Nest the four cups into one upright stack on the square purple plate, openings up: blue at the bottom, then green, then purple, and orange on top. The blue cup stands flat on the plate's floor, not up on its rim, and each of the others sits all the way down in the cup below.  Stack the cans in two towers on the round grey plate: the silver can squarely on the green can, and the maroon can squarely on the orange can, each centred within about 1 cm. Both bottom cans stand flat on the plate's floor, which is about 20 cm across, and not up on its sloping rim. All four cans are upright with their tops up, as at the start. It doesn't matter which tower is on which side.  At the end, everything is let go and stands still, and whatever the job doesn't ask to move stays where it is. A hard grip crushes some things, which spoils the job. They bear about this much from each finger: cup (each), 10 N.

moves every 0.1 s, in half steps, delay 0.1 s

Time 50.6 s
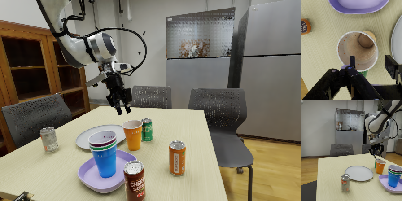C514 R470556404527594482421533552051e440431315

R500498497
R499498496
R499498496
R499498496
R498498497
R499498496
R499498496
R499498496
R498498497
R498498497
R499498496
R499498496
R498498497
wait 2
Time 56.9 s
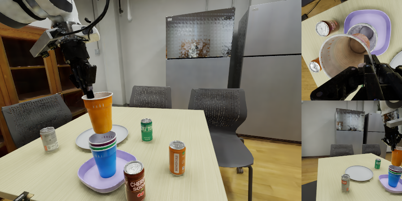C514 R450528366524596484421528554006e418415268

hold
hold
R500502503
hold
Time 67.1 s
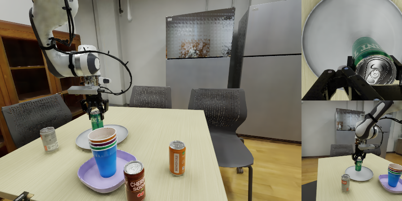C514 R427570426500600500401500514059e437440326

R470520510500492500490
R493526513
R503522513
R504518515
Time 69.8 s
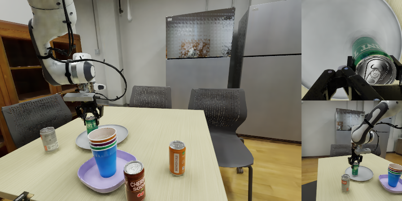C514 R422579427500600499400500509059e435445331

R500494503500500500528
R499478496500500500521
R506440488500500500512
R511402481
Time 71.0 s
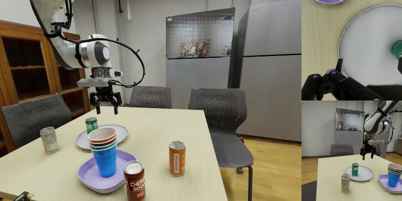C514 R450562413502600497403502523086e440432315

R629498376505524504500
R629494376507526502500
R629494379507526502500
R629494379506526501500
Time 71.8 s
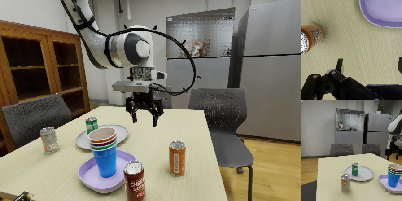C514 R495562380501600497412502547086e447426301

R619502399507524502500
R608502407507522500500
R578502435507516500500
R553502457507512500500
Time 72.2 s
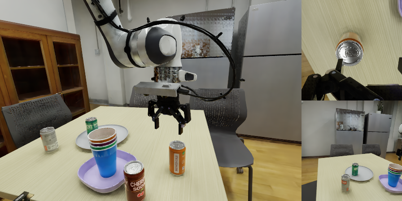C514 R515562364500600497418502557086e451425297

R525502481506508501500
R509504495506504501500
R498504501506502501500
R497506502506502501500
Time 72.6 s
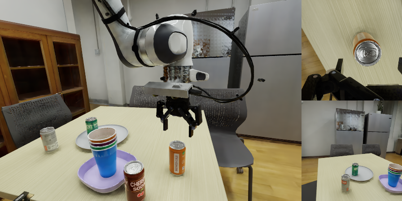C514 R521561360501600497420502559086e453425296

R496506501506502501500
R496506501506502501500
R497506500
R496506498
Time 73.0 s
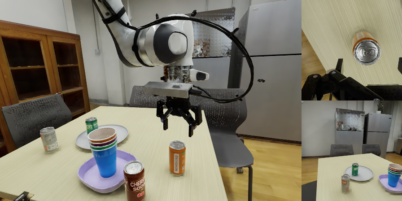C514 R521561361500600498420501560086e453425296

R496506495
R496504495
hold
hold
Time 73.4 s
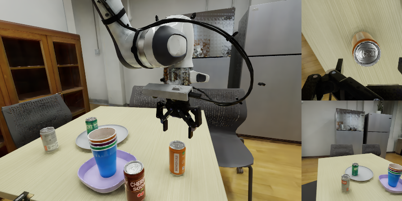C514 R520563360500600500420500560086e453425295

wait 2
R504512505
R508528507
R509556508
R510582510
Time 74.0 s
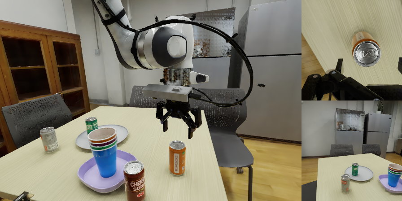C514 R520563361501600500420500560086e454426296

R510594507
R510596507
R507576502
R506556501
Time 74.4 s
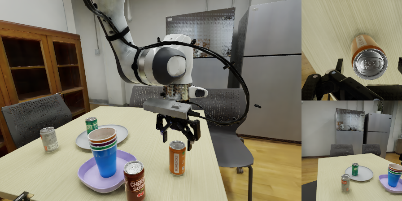C514 R520575361500600500420500560086e458430300

R508532501
R510516503
R511508504
R511506504
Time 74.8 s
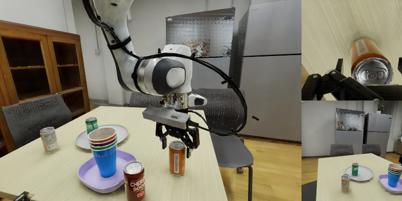C514 R519580361500600500420500560086e461432302

R510506503498500501460
R507506500498500501460
R504506499498500501460
R502504499498500501460
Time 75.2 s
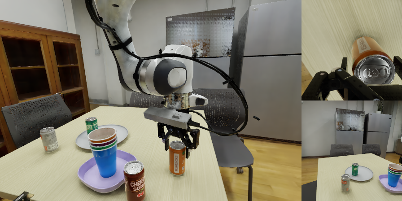C514 R520580361500600500420500560069e461433303

R500500497498500501460
R499500498498500501460
R493486498498498501460
R489474499498498501460
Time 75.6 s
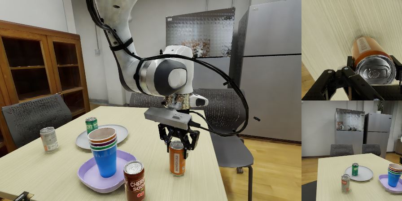C514 R521580361500600500420500560059e461433303

R469440519498494501490
R450408536498490501490
R417396569498482501490
R391396591499476498490
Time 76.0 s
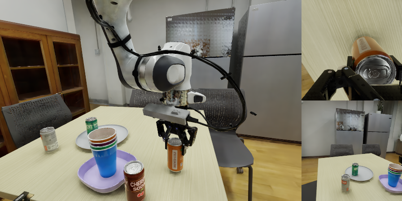C514 R518576364499600500419499558059e459432302

R371422601499474498490
R364450605497474500490
R364472602496474498490
R371482601496474498490
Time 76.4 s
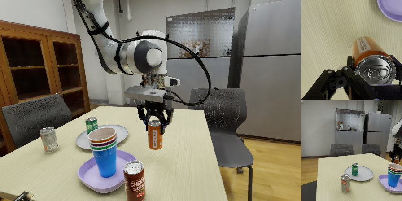C514 R500567381499600501411498546059e451428303

R377486602496474498490
R380490607496474498490
R383492610498474497490
R382496613496474495490
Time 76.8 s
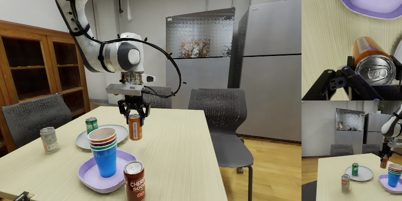C514 R479565397498600501405498532059e446429309

R381504614496474495490
R381514617495474496490
R391522611496476498490
R404530604496480498490
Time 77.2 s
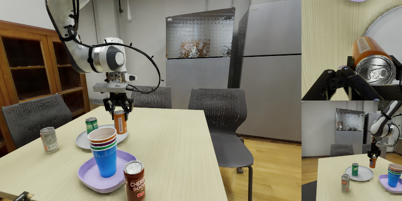C514 R460566414498600501402498518059e443434317

R432528580498486497490
R454524558498490497490
R478524534496494495490
R493524518
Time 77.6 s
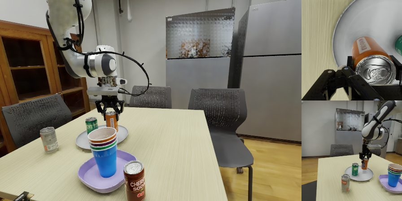C514 R448572425498600501400498509059e442441325

R500520510
R501516504
R501506504
R502496506
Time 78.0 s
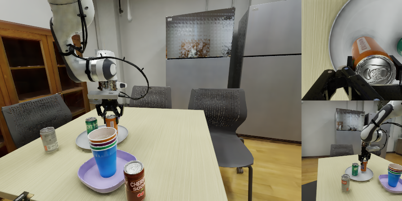C514 R448577426498600499400498507059e442444328

R500490507
R500488507
R502488506
R501490504
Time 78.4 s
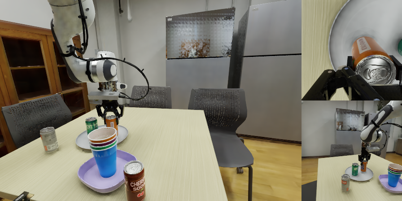C514 R448577426498600499400498508059e443445329

R500490503
R498492501
R499494498
R502496496
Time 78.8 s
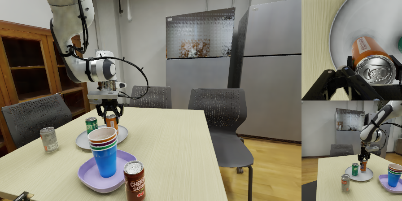C514 R448576427499600500400500508059e442445329

R502496493
R502496496
R502496496
R500496497
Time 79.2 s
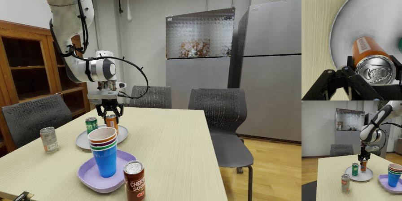C514 R448576427500600499400500508059e442445329

R499496498
R499496498
R499498498
R498498497
hold
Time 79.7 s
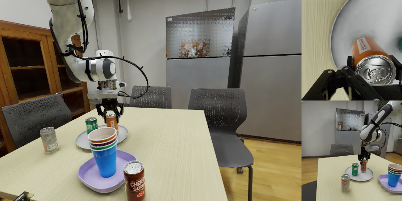C514 R448576427500600499400500508059e442445329

hold
hold
hold
hold
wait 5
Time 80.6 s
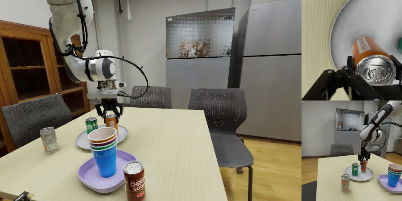C514 R448576426500600499400500508059e442444329

hold
R502508506
R502516509
R503522510
R503526513
R503526513501500502528
R501526514503500500528
R501506512503500500528
R500490507503500500521
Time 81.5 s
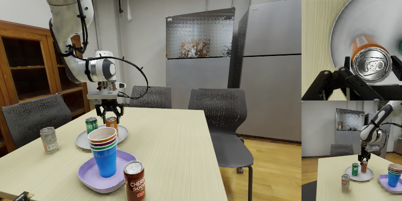C514 R448577426500600498400500508070e442444328

R491448505503500500512
R482410499
R443402481501496502500
R408408465500494503500
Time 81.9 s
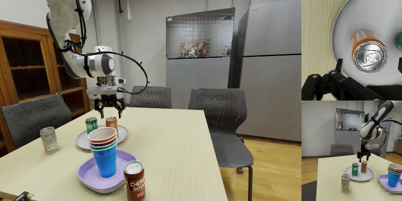C514 R447569427501600500400501507087e440441326

R363454444498492504500
R335494430495490504500
R321518421495488504500
R318524420498488504500
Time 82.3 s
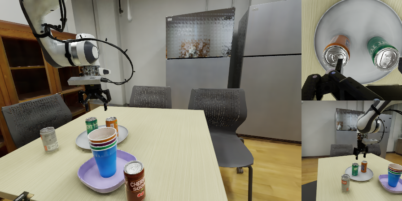C514 R429560421501600500400501501087e434433319

R324516426502488503500
R331508428502488503500
R343504434504490502500
R355502440504490502500
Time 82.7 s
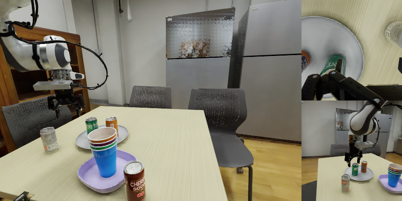C514 R398562408501600498400500493087e425429315

R392502457504494502500
R424504473
R463504491
R487506503
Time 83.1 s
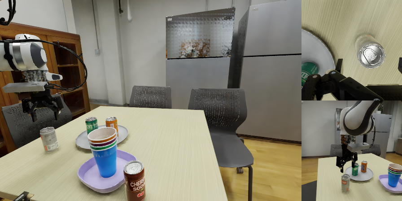C514 R383561401501600498401500489087e420428313

R498506507
R499508508
R499508508
R499506508
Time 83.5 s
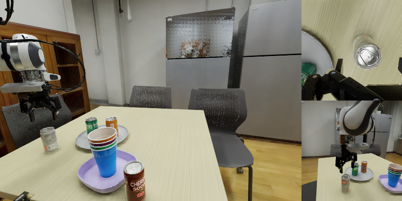C514 R382561401500600499401500489087e420427312

R499506506
R498506504
R497506502
R497506502
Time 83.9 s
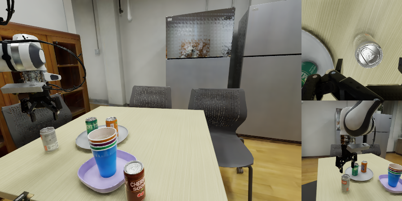C514 R383562402500600500400500490087e420428313

R494504502
R494504502
R497502502
R498502504
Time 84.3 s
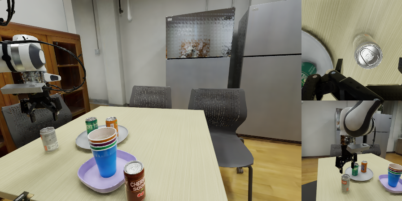C514 R382562401500600500401500490087e420428313

R499500506
R499498506
R498498504
hold
hold
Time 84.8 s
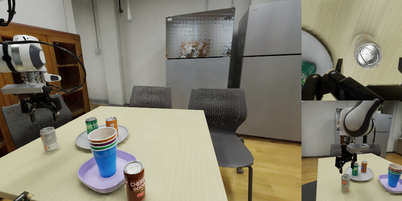C514 R382562402500600500400500490087e420428313

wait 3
R498516504499498498500
R496530511
R493556513
R491578517
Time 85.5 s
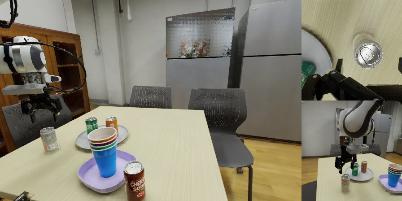C514 R382564402500600500401500489087e420429315

R491588515
R494590512
R496570505
R499550498
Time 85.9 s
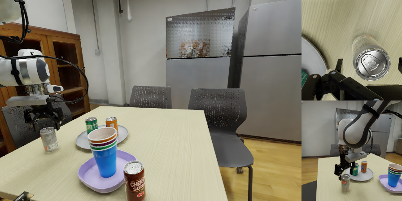C514 R381576403500600499401500489087e420435322

R500524500
R501508502
hold
R502496503
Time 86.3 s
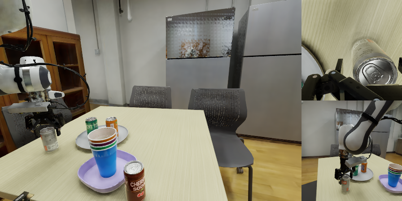C514 R381581403499600498401499489087e420438325

R503496500503500498460
R503496500503500498460
R502496499502500499460
R503494498502500499460
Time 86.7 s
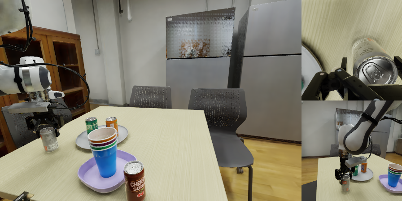C514 R381581403500600499401500489069e420438325

R503494498502500499460
R505494496500500500460
R504486492500500500460
R506478488500500500460
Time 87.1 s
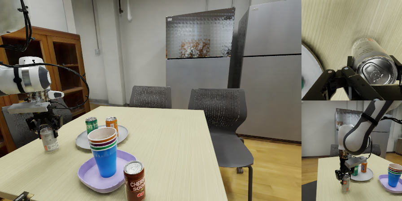C514 R381581403500600499401500489059e419437325

R510456493
R516434498
R536404510498504501490
R553380517497508502490
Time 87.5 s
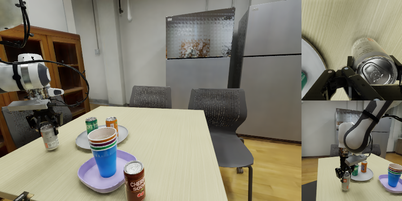C514 R382577404501600501401501490059e419435322

R577362532497510502490
R595354545495510504490
R605358555495512504490
R609366560494512505490
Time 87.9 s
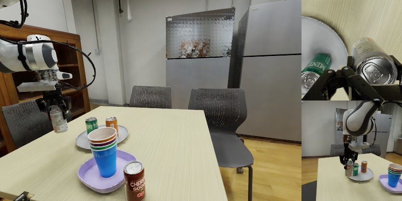C514 R397556412502600502400502497059e423429314

R606394562494512505490
R602418563495512506490
R586464560493510508490
R571500554493508508490
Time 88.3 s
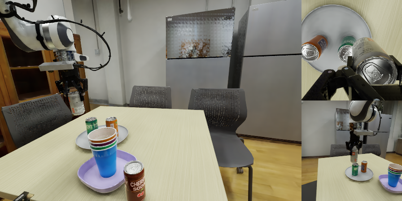C514 R413542420503600503400503505059e426427311

R546530543493504508490
R526548533492502509490
R507552525493500508490
R497548520496498508490
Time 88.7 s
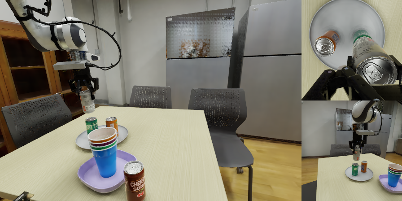C514 R422544425503600501401503510059e429429315

R493538518498496507490
R495530516499496506490
R497518515499496506490
R498510517
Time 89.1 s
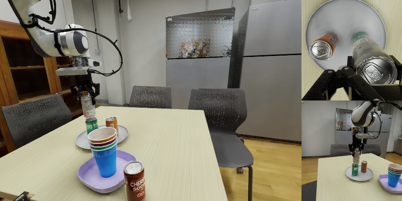C514 R422550425502600500401502510059e430432318

R498504517
R498502517
R499504516
R498504514
